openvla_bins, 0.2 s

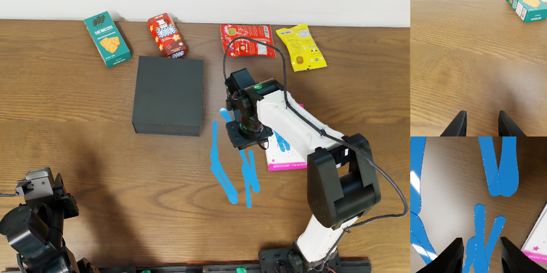R 105 16 919, -4 39 92, 94 -29 16, 29. L -340 98 775, -23 -66 72, 97 -20 13, 25. Camera 924, 7 -34 -94

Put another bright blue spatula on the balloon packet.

129 131 131 127 127 128 84 128 128 128 128 128 128 72
